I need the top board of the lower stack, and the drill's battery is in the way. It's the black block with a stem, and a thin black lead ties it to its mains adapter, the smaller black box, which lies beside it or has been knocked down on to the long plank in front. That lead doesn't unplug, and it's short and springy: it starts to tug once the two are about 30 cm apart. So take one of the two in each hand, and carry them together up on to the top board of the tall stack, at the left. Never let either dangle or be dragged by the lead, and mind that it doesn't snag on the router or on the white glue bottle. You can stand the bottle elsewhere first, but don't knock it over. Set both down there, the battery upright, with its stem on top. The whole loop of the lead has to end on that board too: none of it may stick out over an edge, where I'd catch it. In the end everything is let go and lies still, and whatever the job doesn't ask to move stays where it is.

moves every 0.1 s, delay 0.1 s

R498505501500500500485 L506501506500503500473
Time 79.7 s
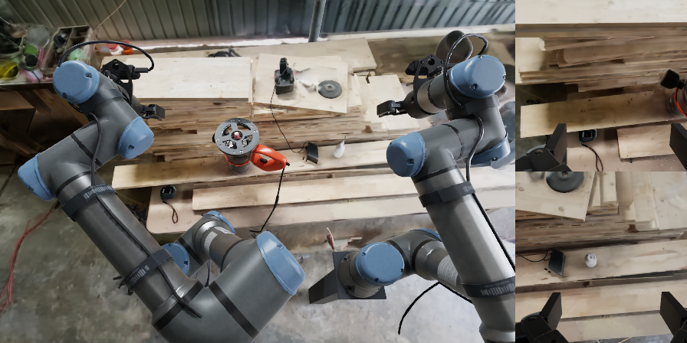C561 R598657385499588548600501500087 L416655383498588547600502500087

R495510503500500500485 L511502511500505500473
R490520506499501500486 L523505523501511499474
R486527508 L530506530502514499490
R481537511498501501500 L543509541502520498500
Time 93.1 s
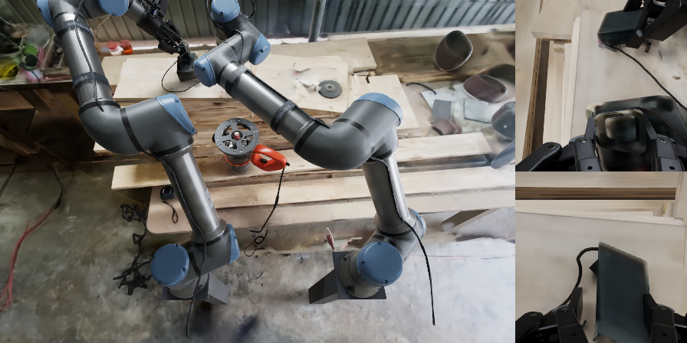C561 R471679465493593536599504509052 L432666471561579502500502400039

L500503500
L500500500
hold
hold
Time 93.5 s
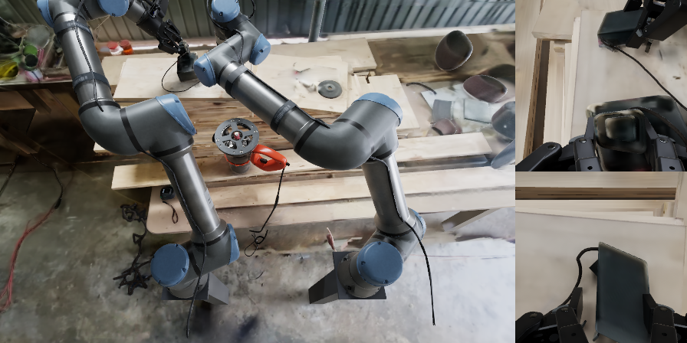C561 R471679465493593536599504509052 L432666471561579502500502400039

hold
hold
hold
hold
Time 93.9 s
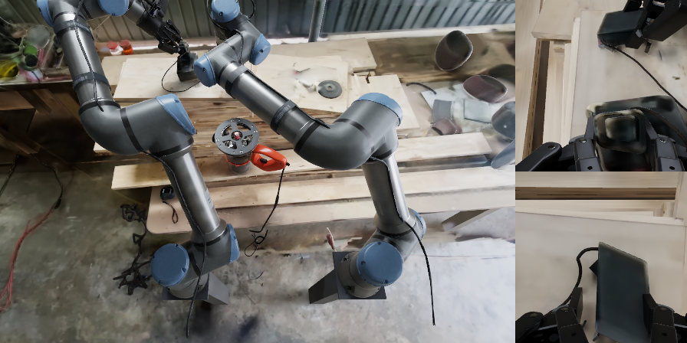C561 R471679465493593536599504509052 L432666471561579502500502400039

R500500500500500500519 L500501500500500500519
R500501500500500500519 L500501500500500500519
R500500500500500500519 L500500500500500500519
R500500500500500500514 L500499500500500500512
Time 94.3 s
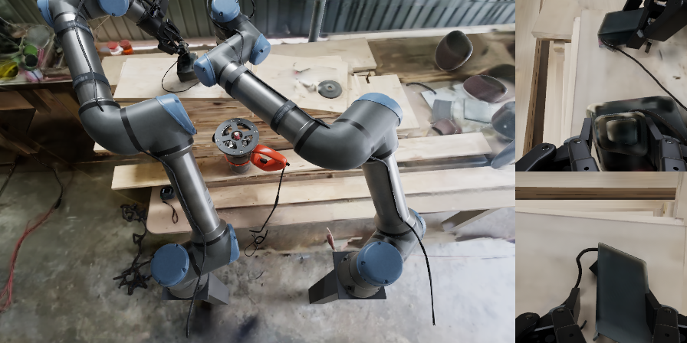C561 R471679465493593536599504509063 L432666471561579502500502400052

R501495498 L496497500
R501490496 L492495500501499501500
R504477491 L482487499502496503500
R506466487 L476482499503493504500
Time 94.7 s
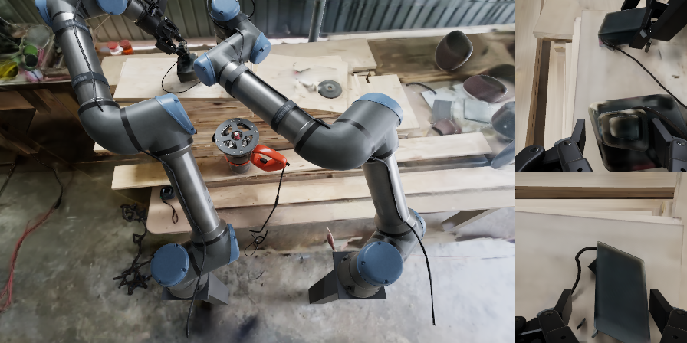C561 R472678465493593536599504509071 L430665471561579503500503400058

R515455481 L467471495504490506500
R523451479 L463465492506488507500
R534452478 L462462487506487508500
R541459479 L465464484506487508500
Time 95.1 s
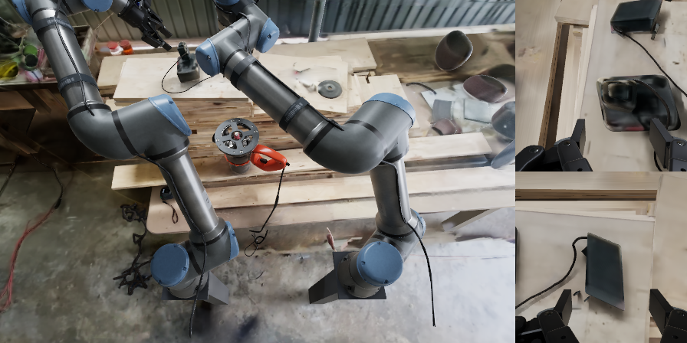C561 R478663458493593536599504509071 L419655470554583514512509401058

R549467480 L469467482505488507500
R552471481 L471469480504489506500
R550478484 L477474481503492504500
R544483487 L481479483502495503500
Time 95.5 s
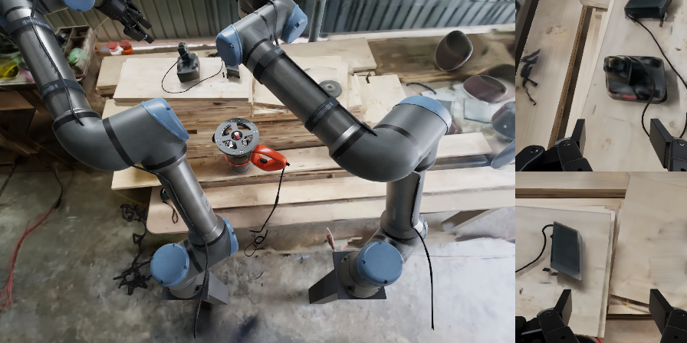C561 R495651451493593536599504509071 L407643463544586527526517405058

R532490491 L488486487
R524492493 L491490491
R512496496 L495494495
R505497498 L497496498
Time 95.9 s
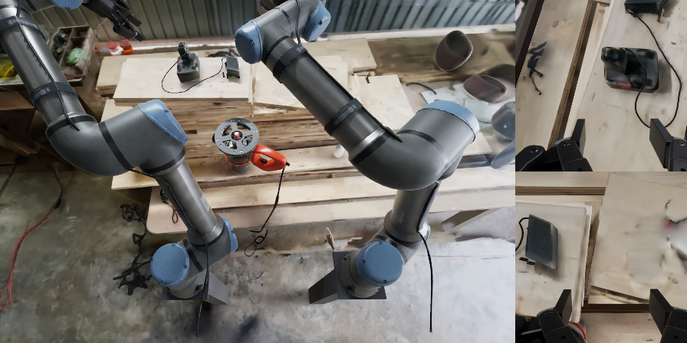C561 R506647448493593536599504509071 L403638459541586529528518406058

hold
hold
hold
hold
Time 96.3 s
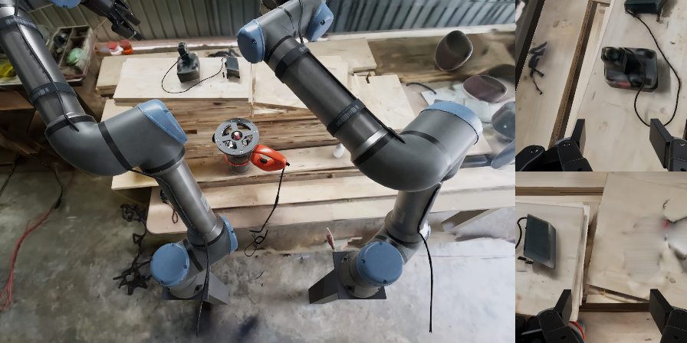C561 R507647447493593536599504509071 L403637459541586529528519406058

hold
hold
hold
hold
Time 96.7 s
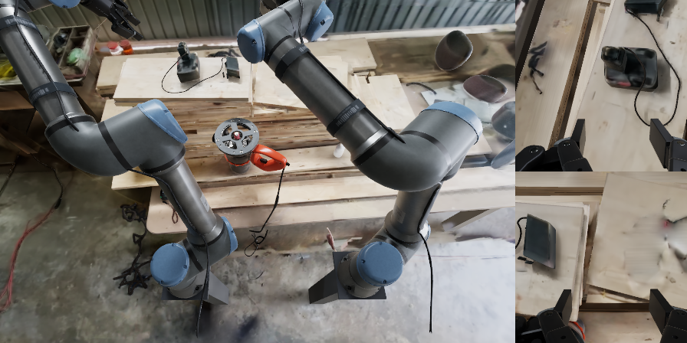C561 R507647447493593536599504509071 L403637459541586529528519406058

hold
hold
hold
hold
